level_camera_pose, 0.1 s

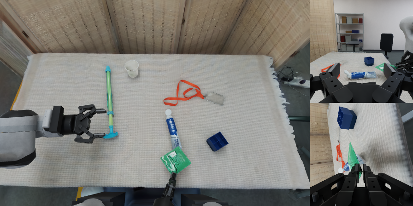R 73 753 3, 34 53 77, -17 84 -51, 8. L -192 640 196, 100 1 6, 6 0 -100, 85. Camera 846, 0 92 40, 100 0 0
R518688251534553577483584449008 L452660299600501506506500400085

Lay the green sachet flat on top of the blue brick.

R526688257546549574475587458000
